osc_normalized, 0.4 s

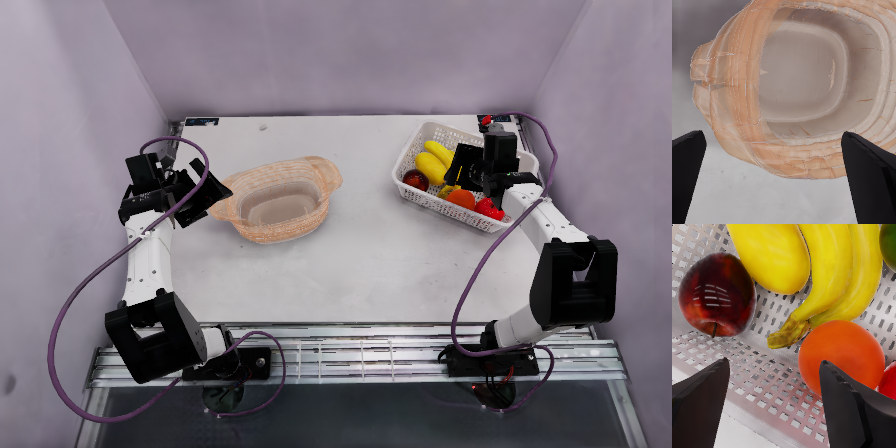R 418 -264 152, 76 12 -64, -6 -97 -25, 55. L 332 332 195, 70 -19 -68, 28 -80 52, 84. Camera -180 34 949, 51 1 -86, -1 -100 -2

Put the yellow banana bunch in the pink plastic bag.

[0.251, -0.096, -0.033, -0.170, 0.184, -0.054, -0.16, 0.062, 0.085, -0.080, -0.034, 0.211, -0.126, -1.00]
